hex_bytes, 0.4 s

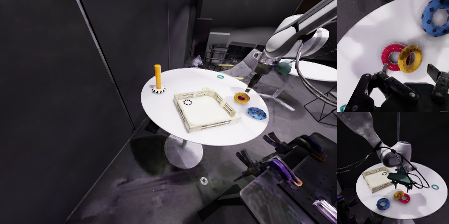R 530 350 556, 1 100 0, -71 1 -71, 88. Camera 440, 1 71 70, 100 -1 0

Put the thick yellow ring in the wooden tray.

8017FE805800800800000
